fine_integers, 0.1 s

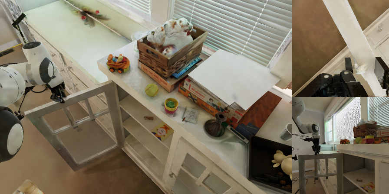R 508 340 290, 3 -4 -100, 84 54 0, 33. Camera 204 -373 1081, 54 34 -77, 53 -85 0
50844,34007,28992,14835,27194,-368,3286

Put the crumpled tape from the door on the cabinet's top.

50753,33894,29052,14847,27132,-412,3013
